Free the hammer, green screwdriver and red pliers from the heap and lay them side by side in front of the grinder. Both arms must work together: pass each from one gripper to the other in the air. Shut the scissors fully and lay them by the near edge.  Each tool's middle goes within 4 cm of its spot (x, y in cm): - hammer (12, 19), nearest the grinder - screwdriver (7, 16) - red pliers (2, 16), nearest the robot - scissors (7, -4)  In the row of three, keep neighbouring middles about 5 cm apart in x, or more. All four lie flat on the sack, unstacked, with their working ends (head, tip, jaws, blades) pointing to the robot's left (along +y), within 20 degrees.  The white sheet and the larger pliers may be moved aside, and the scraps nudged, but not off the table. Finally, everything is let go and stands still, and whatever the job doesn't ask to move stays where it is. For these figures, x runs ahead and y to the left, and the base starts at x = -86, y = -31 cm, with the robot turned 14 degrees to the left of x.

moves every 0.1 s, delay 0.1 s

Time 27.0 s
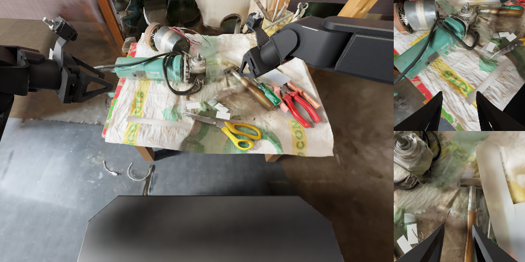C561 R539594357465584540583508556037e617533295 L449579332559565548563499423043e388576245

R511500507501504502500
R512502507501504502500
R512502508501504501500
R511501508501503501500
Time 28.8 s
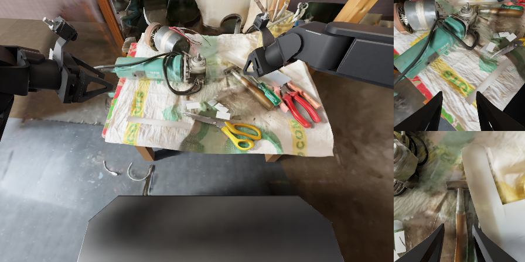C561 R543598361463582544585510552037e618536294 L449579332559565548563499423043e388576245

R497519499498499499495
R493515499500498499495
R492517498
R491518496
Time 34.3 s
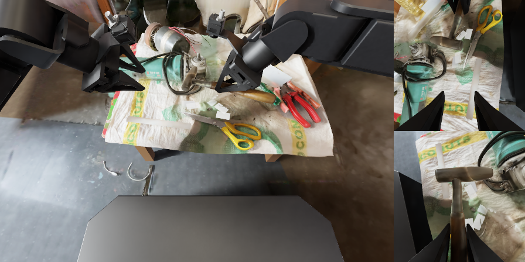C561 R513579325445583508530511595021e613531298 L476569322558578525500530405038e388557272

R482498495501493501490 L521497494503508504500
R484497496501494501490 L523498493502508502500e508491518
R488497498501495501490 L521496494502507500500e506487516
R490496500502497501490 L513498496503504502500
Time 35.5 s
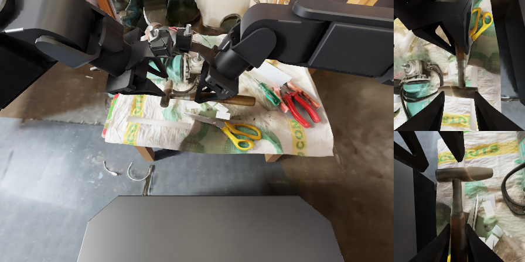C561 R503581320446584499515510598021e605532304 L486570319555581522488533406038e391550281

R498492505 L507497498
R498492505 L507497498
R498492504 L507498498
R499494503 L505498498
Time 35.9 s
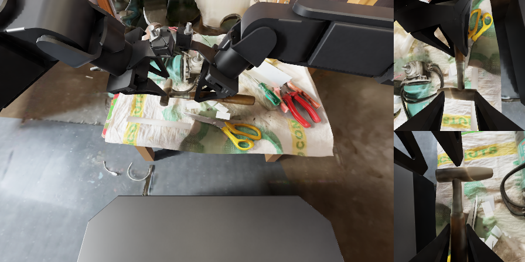C561 R502579320445584500515510598021e605532304 L487570319555580522487534407038e391550281

R500497501 L502499498
R500498501
hold
hold
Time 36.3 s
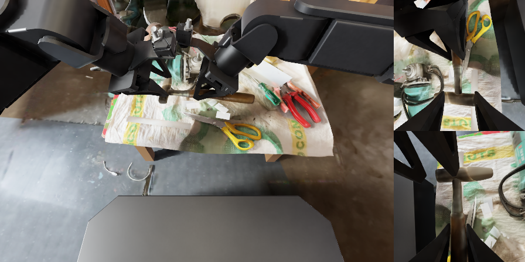C561 R502579321444583501515510598021e605532304 L487570319556580521487534407038e392551282

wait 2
L505505503499499496500
L509510505499498493500
L511516505497498494500
L509518505497498496500
L507514508497497497500
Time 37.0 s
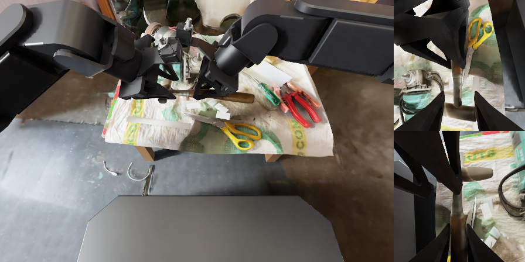C561 R502579321444583501515510598021e605532304 L492573320561576522489536407038e394555282

L504512506497497498500
L502510506498497498500
L502510505498498499500
L501510505498498500500
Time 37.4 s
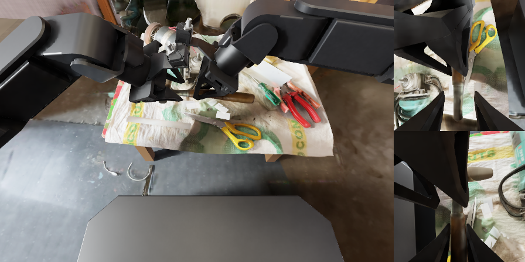C561 R502579321444583501515510598021e605532304 L494576320563575522491536407038e396558282

L502510505
L502511505497498500500
L501510504497498500500
L500508503497499500461
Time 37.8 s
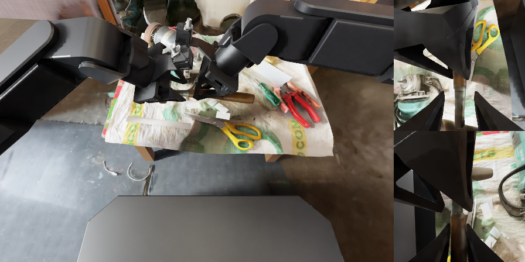C561 R502579321444583500515510598021e605533304 L496577321563574523491536407038e397559282

L498507502498499500461
L498507503498498500476
L498506503498498500486
L498506502498498500486
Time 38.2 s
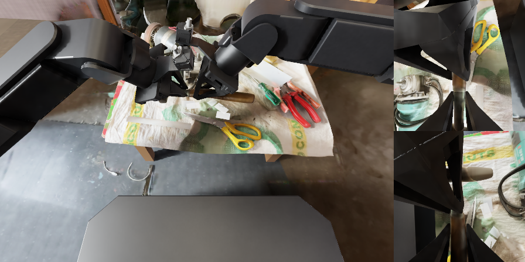C561 R502579321444583500516510598021e605533304 L496578321563574522491536407014e397560282

L498505503498498500486
L499503503
L498502503
L498501502
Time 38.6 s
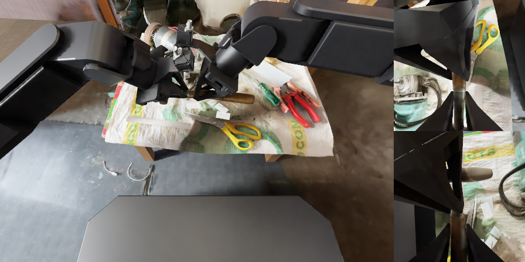C561 R502580321445583500516511598021e605533304 L496578321563574522492534407014e397560282

L498501501
L498501501
L498501501
L498501501
L498501501
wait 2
R500499499501499500522
R500499499501499500522
R500499499500499499520
R502502502 L504493497502503498490
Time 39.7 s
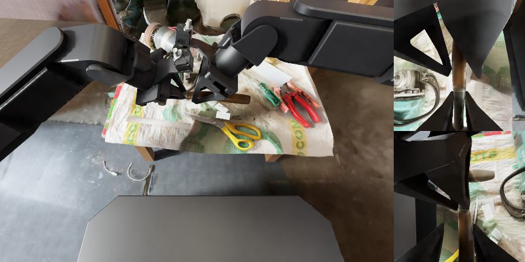C561 R502579320444583500514510598041e605533304 L495582323561576521494531405014e397561282

R502503504 L505491496502503499490
R502503503 L503493498
R501503502 L503493498
R508497502 L503494497
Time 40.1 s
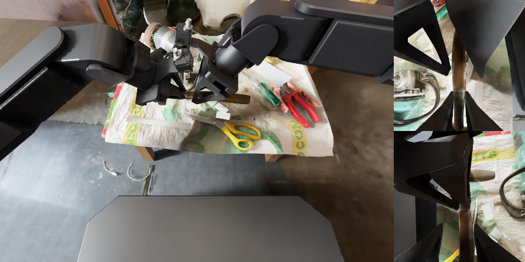C561 R502579320444583500515510598041e606532304 L495580323562576522493533406014e397560282

R513492501 L501497498
R524485503501504500500 L494498502
R535482507502507499500 L486500505
R530485504501505499500 L483501509
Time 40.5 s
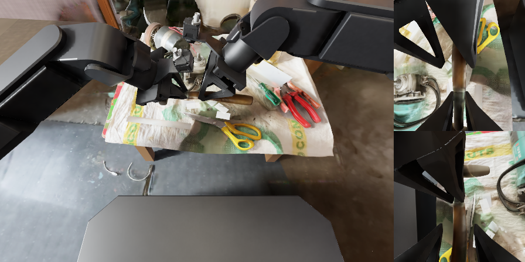C561 R509575321446584502518510598041e610530301 L495579321564575520490534406014e397559282

R524493507502507499500 L472502516500498503490
R522500510502509498500 L465504520500499503490
R526503510502511497500 L460503524500497503490
R525506512502512496500 L457505526500496503490
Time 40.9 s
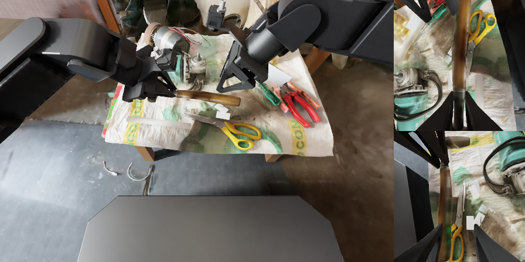C561 R518574326448585510530507595041e616528296 L486580325562576518486534407014e392556279

R523508510502511496500 L459505525500497503490
R521511510501511496500e510508491 L458504525500496504490
R523512510501512496495e510509490 L457505526500496504490
R522513509501512497495 L457506526500497503490
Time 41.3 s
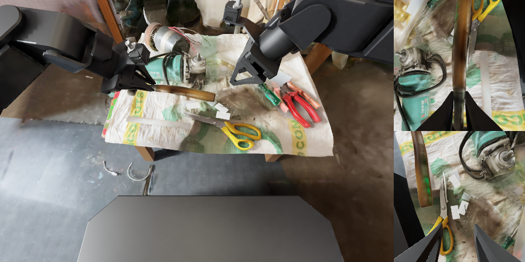C561 R526576332456587522546501589040e620528293 L473582331560578518483534408014e389552276

R522512508501511497500 L458507525500496503490
R523514509500512496500 L460512525499495502490
R524517510500513496500 L462516524500496502490
R521516508500511496500 L469519521499496501490
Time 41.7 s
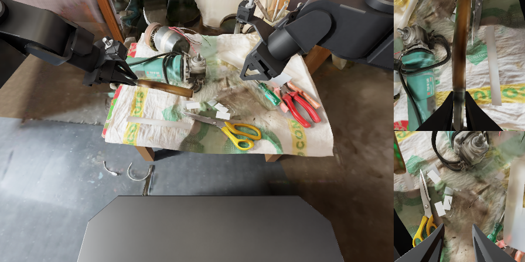C561 R534578338464587532561496579037e622529291 L459585339556580520481536409014e388553275

R524518508500512495500 L481527516497497499490
R526519510500514495500 L492535514497499499490e509512504
R524519507499512496500 L497532511497498498490e505504504
R526520509499512495500 L494534507497498501490
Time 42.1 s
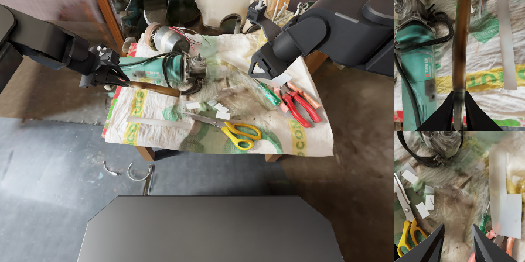C561 R541581343473588540573491568037e623530290 L454596344556581519482534408014e390557275

R530521513500515494500 L495534510
R525519509499512496500e502510496 L499531506497498499490
R524524508499512496494e501514496 L503528500497500499490e502498504
R528527512500515495494 L501525500e499494503
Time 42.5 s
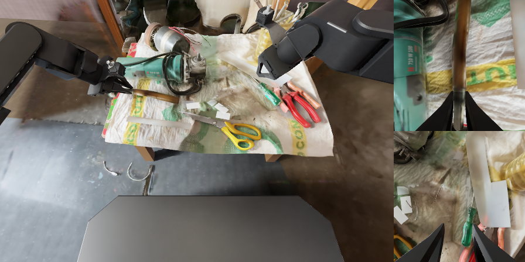C561 R549587348486588545582485555034e623532290 L455605347558579520483535408014e391558276

R520519509500510497500 L494517499498499502490
R511519504499505498500 L487511502499497503490
R508523500499504498500 L488510501499497503490
R506521499498503498500 L487509501498497503520
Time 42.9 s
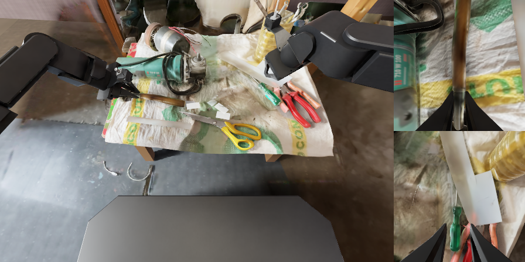C561 R556591352494587548588482544030e623535290 L456608347559579519482536408014e391557277

R501515496 L488509500498497502520
R498508496 L488509500498497502517
R497507496 L489508499498498502500
R497507496 L489508499498498502500
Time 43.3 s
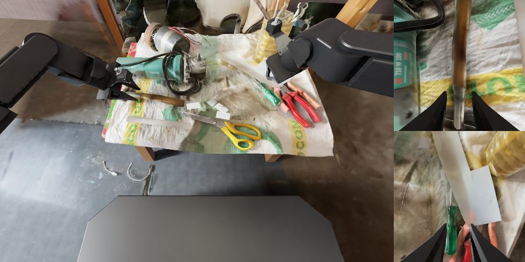C561 R557593352495588547588482543030e623536289 L456608347558579519482535408033e391557277

R497507496 L491507500499498502500
R498505497 L494506499
R499502499 L494505500
L494504500
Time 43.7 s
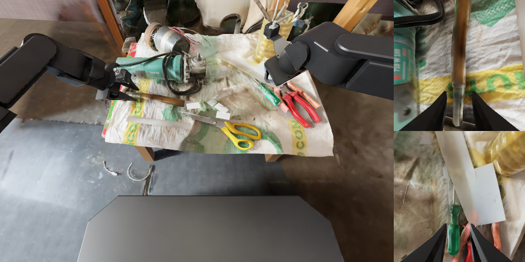C561 R557595351495589546588482544030e622537290 L455608347558579519483535408033e391557277

L490498498
L487491497
L484477495e487480494
L488464494e485475494
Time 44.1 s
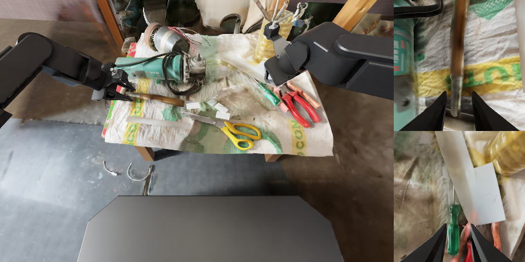C561 R557595351495589546588482544030e622537290 L450607345556581519485532406032e389554275

L495464497
L509464496502503497500
L515467494501504497500
L513465497504504498500e495481502
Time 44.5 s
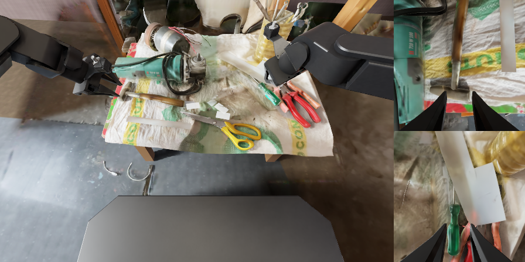C561 R557595351495589546588482544030e622537290 L446598344554582518485530406032e385547273

L510468497504503498500e494479500
L508477494502503500500
L512485495501503498500
L514486496501504498500
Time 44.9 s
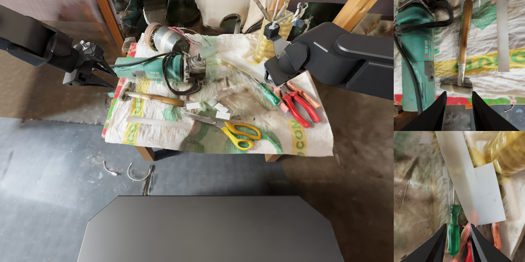C561 R557595351495589546588482544030e622537290 L446590344554582520486532406032e383542273

L513485496501504498500
L512483497502503497500e498486502
L512484496502503498500e497485501
L510484494502504499500
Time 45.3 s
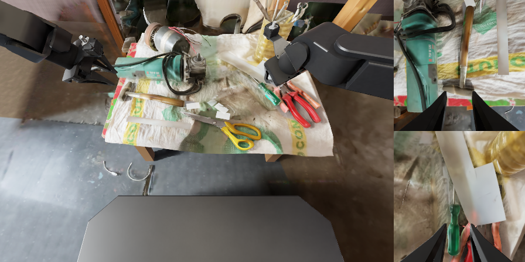C561 R557595351495589546588482544030e622537290 L446587344554582520486532406032e383540274

L513484495502504498500
L513488495501504498500
L512490496501503498500
L511491497501503498500
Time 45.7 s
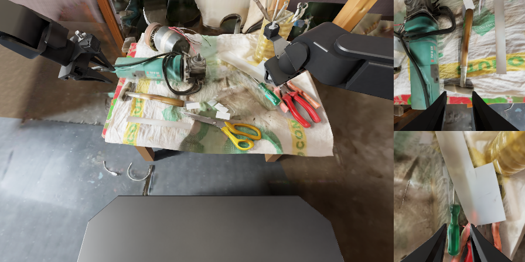C561 R557595351495589546588482544030e622537290 L447585343554582520486532406032e382537274

L511492497501503498500
L510492498502503498500
L511493497501503498500
L508494498501503499500
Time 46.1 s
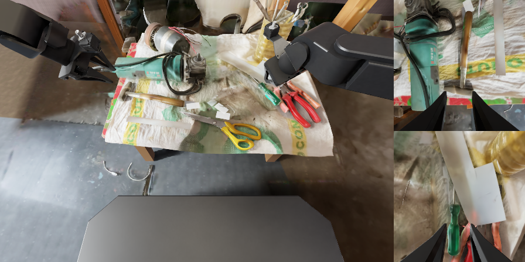C561 R557595351495589546588482544030e622537290 L448585343555581519485533407032e382537274

L506495499
L505497500
L504499500
L502499500
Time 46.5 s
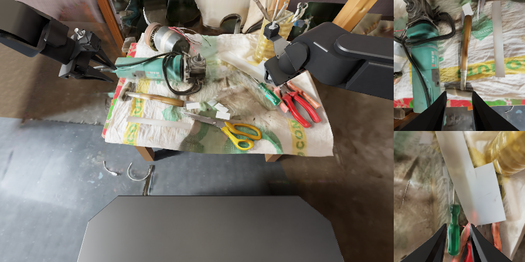C561 R557595351495589546588482544030e622538290 L449584342556581519484533407032e382537274

L502499500
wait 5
R500509500500502500500
R500517500500503500500
R499517498
R500514499
R501510502501501500500
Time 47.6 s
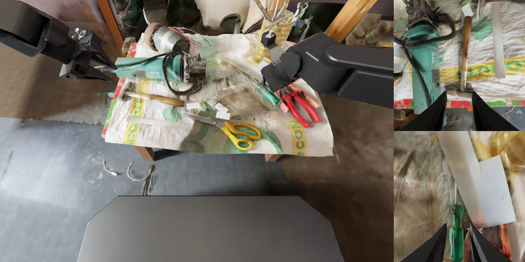C561 R556601351496589546589483542030e621540290 L449583342556581519484533407032e382537274

R501513501
R500512499
R500509500
R500505501
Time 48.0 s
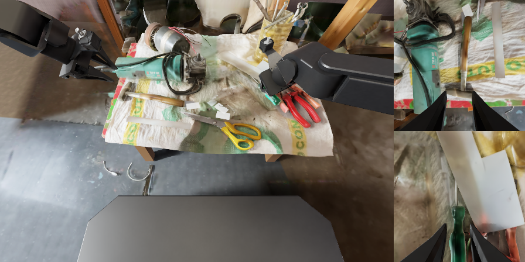C561 R557605351496589546590483541030e620542290 L449583342556581519484533407032e382537274

R500506500
R500507500
R501508500
R500505500
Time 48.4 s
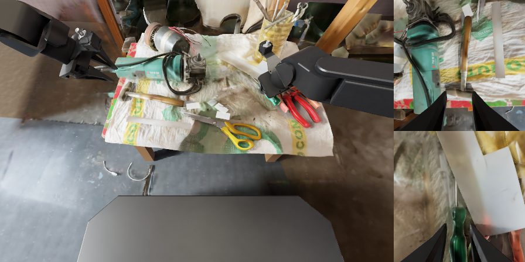C561 R557608351496589546590483541030e620543290 L449583342556581519484533407032e382537274

hold
hold
hold
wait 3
R500500500500501500469
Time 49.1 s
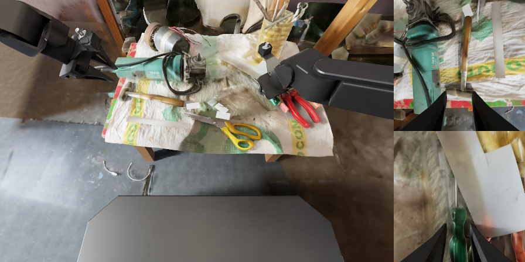C561 R557608351497589546590482541030e620544290 L449583342556581519484533407032e382537274

R500500500500501500469
R499500500500500500480
R500500500500500500480
R500500500500500500480
R497499496
R494497492
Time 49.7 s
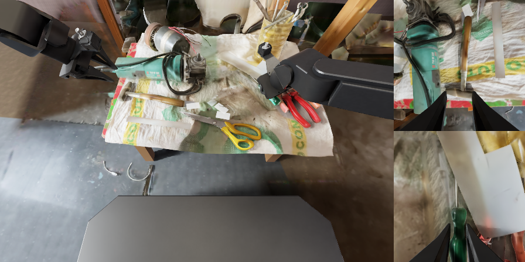C561 R557608351497588547590482540021e619544290 L449583342556581519484533407032e382537274

R489490483500498500490
R484483475500496501490
R488471475500493502490
R498462480500492502490
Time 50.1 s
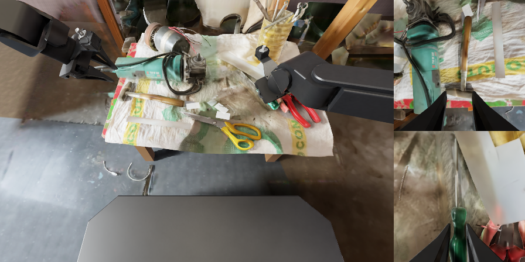C561 R551606343495590544588484544021e620543290 L449583342556581519484533407032e382537274

R509460487501495501490 Le498492500
R514457491501495501490 Le498491500
R509456489501493502490 L496502499
R509453491502494503490e522479480 L496503498
